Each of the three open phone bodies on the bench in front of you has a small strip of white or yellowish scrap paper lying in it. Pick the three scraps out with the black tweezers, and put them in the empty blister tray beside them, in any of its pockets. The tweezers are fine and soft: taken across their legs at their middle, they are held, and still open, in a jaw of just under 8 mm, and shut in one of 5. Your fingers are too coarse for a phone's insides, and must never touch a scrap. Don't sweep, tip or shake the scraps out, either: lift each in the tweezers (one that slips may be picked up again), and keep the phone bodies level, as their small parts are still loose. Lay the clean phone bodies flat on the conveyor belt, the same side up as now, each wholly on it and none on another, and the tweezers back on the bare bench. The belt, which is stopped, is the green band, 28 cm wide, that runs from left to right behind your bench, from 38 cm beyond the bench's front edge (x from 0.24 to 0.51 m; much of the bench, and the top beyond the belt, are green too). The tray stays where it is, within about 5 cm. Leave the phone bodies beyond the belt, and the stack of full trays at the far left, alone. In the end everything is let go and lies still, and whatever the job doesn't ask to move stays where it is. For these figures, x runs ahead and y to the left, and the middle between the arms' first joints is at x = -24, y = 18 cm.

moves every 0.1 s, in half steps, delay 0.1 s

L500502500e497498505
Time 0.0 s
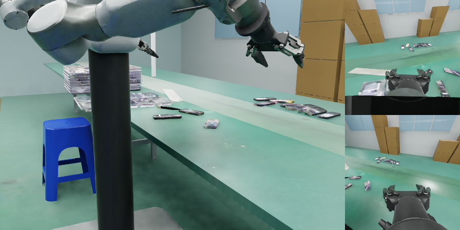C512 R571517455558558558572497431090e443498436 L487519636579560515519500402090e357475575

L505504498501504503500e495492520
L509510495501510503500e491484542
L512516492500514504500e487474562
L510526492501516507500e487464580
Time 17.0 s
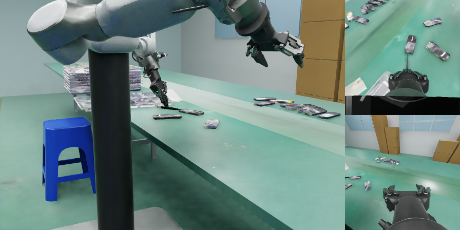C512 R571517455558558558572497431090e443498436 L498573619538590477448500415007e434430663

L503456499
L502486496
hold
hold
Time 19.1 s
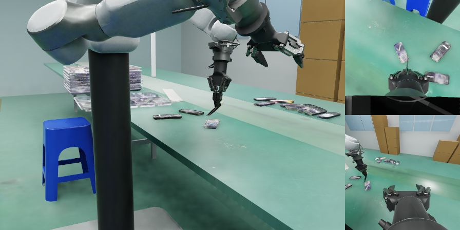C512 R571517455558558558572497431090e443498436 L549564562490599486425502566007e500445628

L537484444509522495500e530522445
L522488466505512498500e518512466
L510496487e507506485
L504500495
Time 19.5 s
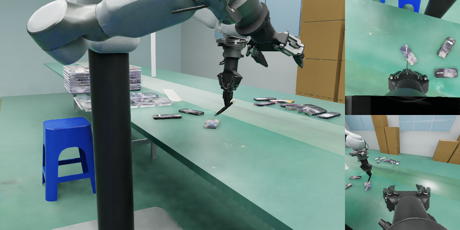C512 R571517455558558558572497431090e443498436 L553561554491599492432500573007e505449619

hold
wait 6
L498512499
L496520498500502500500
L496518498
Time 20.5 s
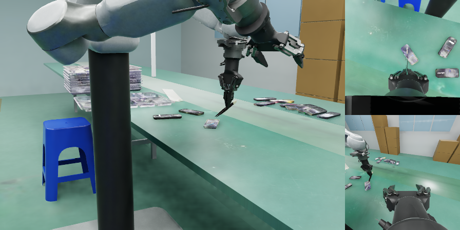C512 R571517455558558558572497431090e443498436 L553563554491599492432500574007e506449618

L497516501500502500500e509488491
L497516501e510486489
L499514506
L500510504
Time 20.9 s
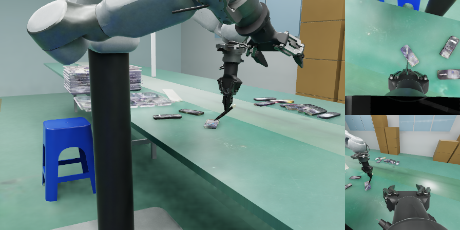C512 R571517455558558558572497431090e443498436 L553566554491599492433500574007e507449616

L498508499
L495510497
L493508497e506490492
L493506497e508486493
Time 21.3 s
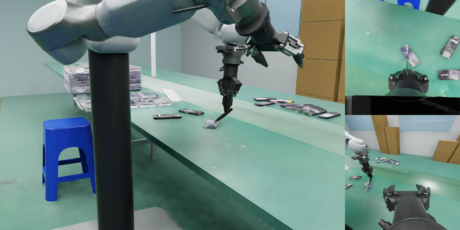C512 R571517455558558558572497431090e443498436 L552568553491599491433500574007e507449616

hold
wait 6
L498500499
L496500498
hold
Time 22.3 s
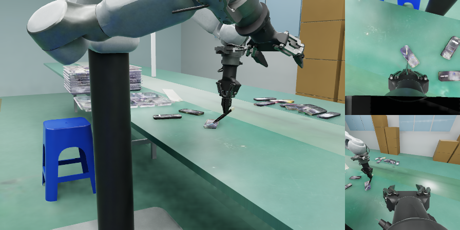C512 R571517455558558558572497431090e443498436 L551568552491599492433500574007e508448615

hold
hold
hold
L500500500500498500493
L500500500500500500493
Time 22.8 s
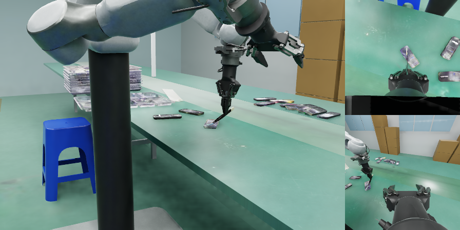C512 R571517455558558558572497431090e443498436 L551568552491599492433500574006e508448615

L500500500500500500494
L500500500500500500495
L500500500500500500495
L500482500
L500466500
L503454499
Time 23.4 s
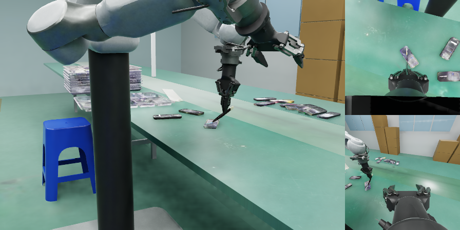C512 R571517455558558558572497431090e443498436 L551565553491599492433500574006e508446616

L501454498
L501472498
L502490496
hold
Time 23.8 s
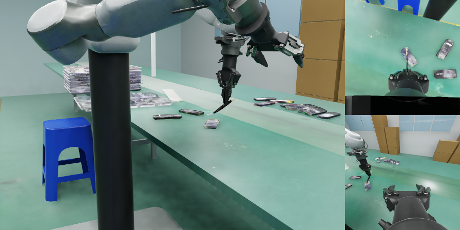C512 R571517455558558558572497431090e443498436 L551559553491599492433500574006e507442618

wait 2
L497502503e498498504
L484508519497494503495e493492515
L466518544494490508495e486480531
L449524571494484513495e478470543
L434526586491476514495e469460554
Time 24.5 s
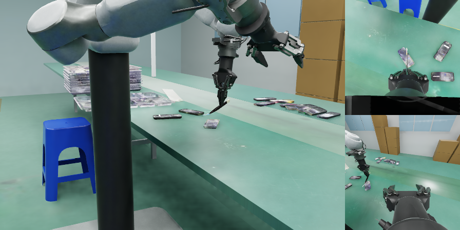C512 R571517455558558558572497431090e443498436 L545562559487598486427500569006e504438624

L421524600489468515495e457452564
L410520608486458516495e448446569
L405514610484448515495e439442571
L402506611483438512495e427440572
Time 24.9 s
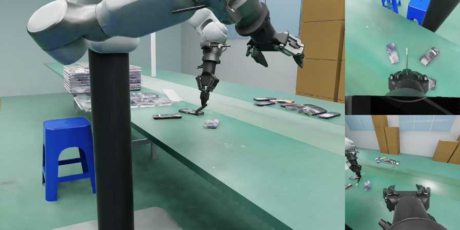C512 R571517455558558558572497431090e443498436 L528566579484594470409498542006e493428637

L406500609483426508495e415440569
L412494609484416506495e408444565
L417492609487410505495e401450558
L423492614491406500495e397456552
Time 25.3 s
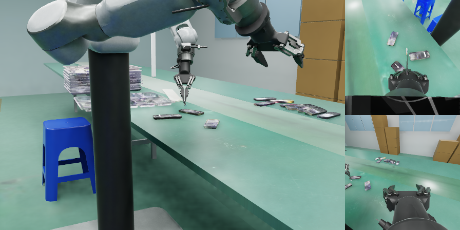C512 R571517455558558558572497431090e443498436 L513565602506589454402497481006e475417650

L423494614494402499495e394464544
L414498615497402501495e396472535
L408502609502406501495e401480529
L399506599503412503495e407488521
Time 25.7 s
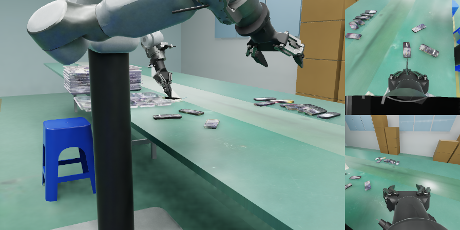C512 R571517455558558558572497431090e443498436 L497564627538587469440498420006e454411658

L393510583504420506495e415494516
L396510567506430507495e429498511
L408510546504444506495e442500506
L427508528502460505495e459502503
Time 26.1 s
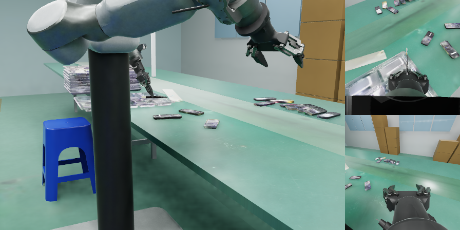C512 R571517455558558558572497431090e443498436 L475567643543590496492500400006e439411661

L456504515500478504495e477500503
L483500503499492502495e491500500
hold
hold
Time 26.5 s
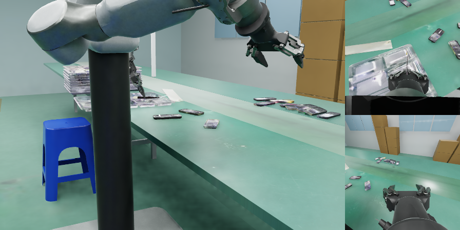C512 R571517455558558558572497431090e443498436 L471567644542591499498500400006e435411661

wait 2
L497506501
L496510500
L495512502
L497512503
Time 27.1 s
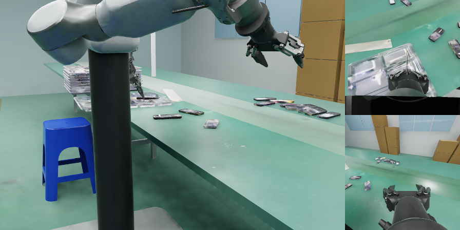C512 R571517455558558558572497431090e443498436 L470568644542591499499499400006e435412662

L497508503
L499508502
L502510501
L501508503
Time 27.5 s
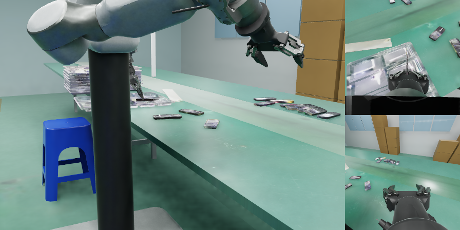C512 R571517455558558558572497431090e443498436 L470570644542591499499499400006e434414662

L499504502502502501514
hold
hold
L500502500500500500492
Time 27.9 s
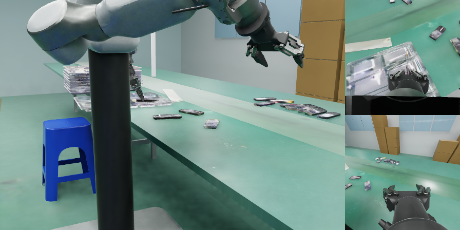C512 R571517455558558558572497431090e443498436 L470570644542591499498500400019e434414662

L500502500500500500490
L500500500500500500493
hold
hold
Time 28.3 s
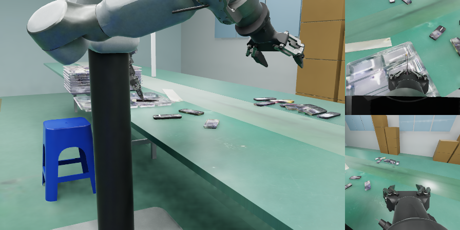C512 R571517455558558558572497431090e443498436 L470571644542591499498500400007e434414662

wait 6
L500484500
L500466500
L503456499
L501456498
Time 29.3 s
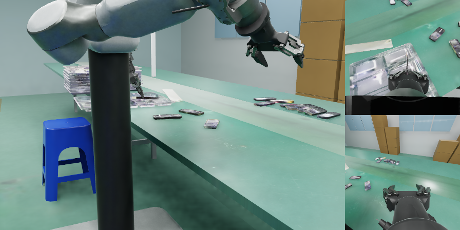C512 R571517455558558558572497431090e443498436 L470565645542591499498500400007e435410661

L499474497
L500492496
hold
hold
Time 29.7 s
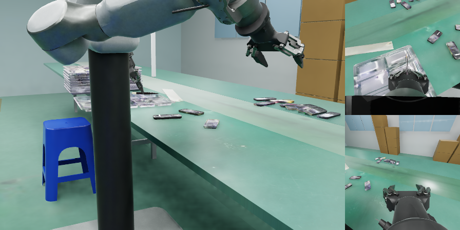C512 R571517455558558558572497431090e443498436 L470562644542591499498500400007e437405660

hold
L507500499502504501500e509500500
L527500499503514503500e530496496
L554502494505526509500e559492492
L581502487508536512500e582492485
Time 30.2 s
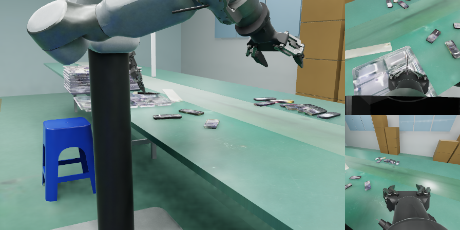C512 R571517455558558558572497431090e443498436 L475562644538592497488502401007e444404659

L602504466509542515500e600496478
L614508440509546515500e613504471
L616512411505548513500e617512461
L607514388503548512500e612520457
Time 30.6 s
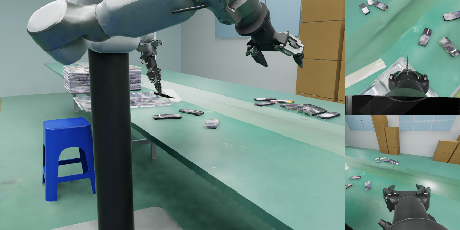C512 R571517455558558558572497431090e443498436 L496563633525596492457504410007e464405653

L589514378501544512500e601526454
L571510379499538511500e585526455
L550508397498528508500e563524463
L530504435498516504500e537516477
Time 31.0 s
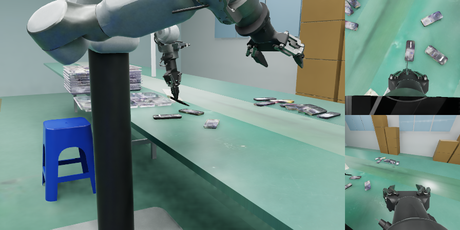C512 R571517455558558558572497431090e443498436 L511565608514598487433500426007e482409645

L510504474e512508492
L503502495
hold
hold
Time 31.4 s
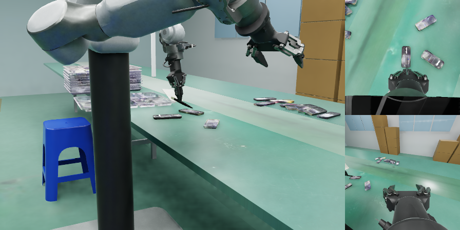C512 R571517455558558558572497431090e443498436 L512566606514598487431500427007e485410643

hold
L501508498
L502514496
L502514496
L503508497
L506506496
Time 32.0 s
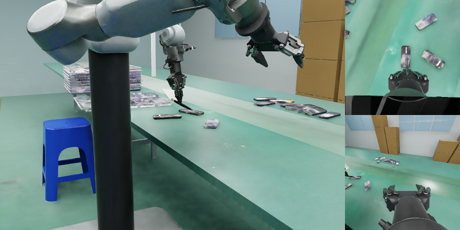C512 R571517455558558558572497431090e443498436 L512568606513598487432500427007e486412643

L507508494
L507506494
L507504494
L506502496
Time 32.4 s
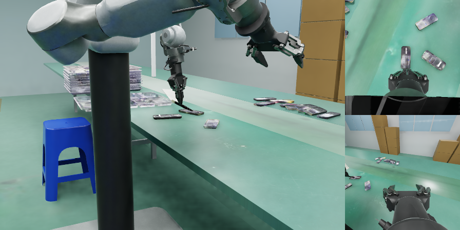C512 R571517455558558558572497431090e443498436 L513569605513598487432500427007e486413642

hold
hold
hold
L501500498500498500493
L501500498500498500493
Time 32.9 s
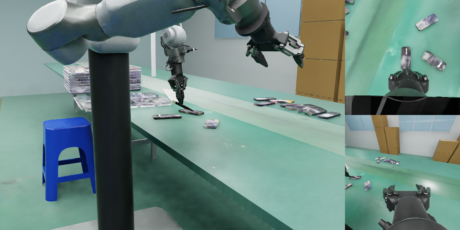C512 R571517455558558558572497431090e443498436 L514569605514598487432500427006e487413642

L500500500500500500494
L498500499500500500494
L500500500500500500494
L500486500
L498470499
L500462500
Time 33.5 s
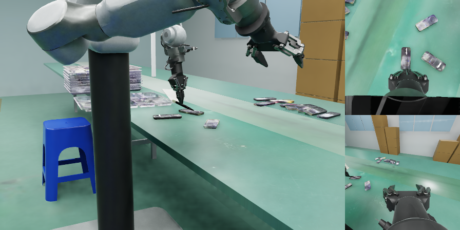C512 R571517455558558558572497431090e443498436 L514567604514598487432500427006e486411642

L499464502
L498478504
L498492504
L497500503
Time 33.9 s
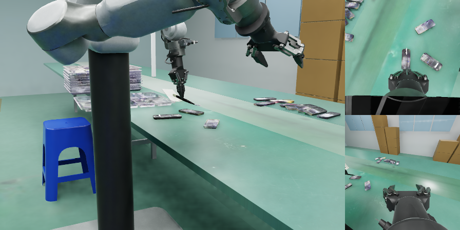C512 R571517455558558558572497431090e443498436 L514562604514598487432500427006e483407643

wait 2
L492500516499494497495e488498508
L477504551498480495495e461496526
L449508596496460489495e427496548
L421510624494444484495e395498560
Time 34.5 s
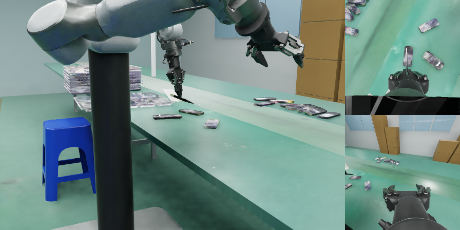C512 R571517455558558558572497431090e443498436 L510563614521597487444501417006e474407648

L389512630494434484495e372504562
L368514615494428484495e362512555
L360514589494428484495e364518543
L364514561495436487495e377522529
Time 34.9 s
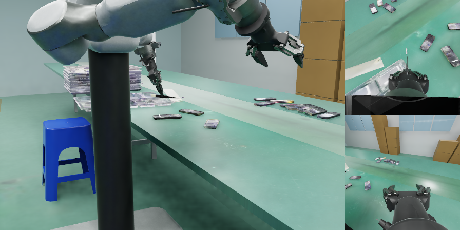C512 R571517455558558558572497431090e443498436 L485565639538592499492502400006e450409658

L389510535496450489495e402522516
L432506515498468495495e441514508
L473502505500488500495e477506503
hold
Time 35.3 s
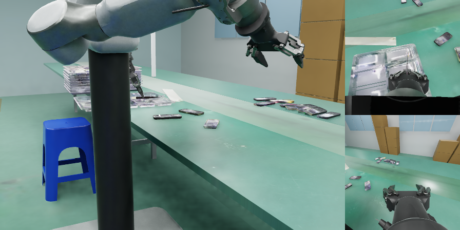C512 R571517455558558558572497431090e443498436 L470567643541591507517500401006e435412662

hold
hold
hold
L502506501
L502512501
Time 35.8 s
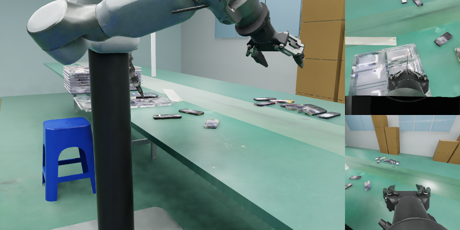C512 R571517455558558558572497431090e443498436 L470567643541591507516500401006e434412662

L500514500
L499512502
L499512502
L501512503
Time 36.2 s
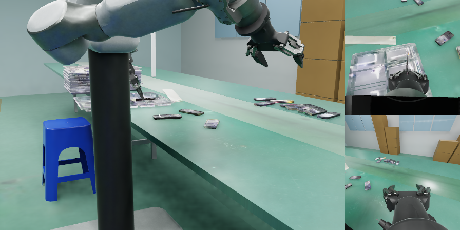C512 R571517455558558558572497431090e443498436 L470569643541591507516500401006e434415662

L502510501
L502506501500500500514
hold
hold
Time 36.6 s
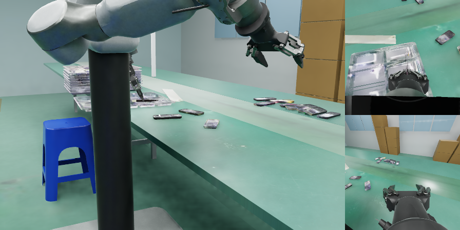C512 R571517455558558558572497431090e443498436 L470571643541591507516500401017e434416662

L500500500500500500492
L500500500500500500490
L500500500500500500493
hold
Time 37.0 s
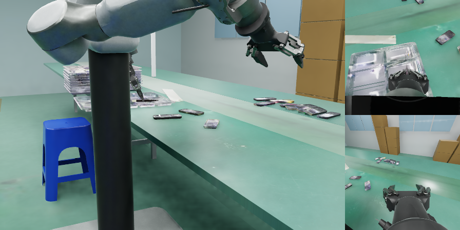C512 R571517455558558558572497431090e443498436 L470571643541591507516500401008e434416662

hold
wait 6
L500478500
L500454500
L503466499
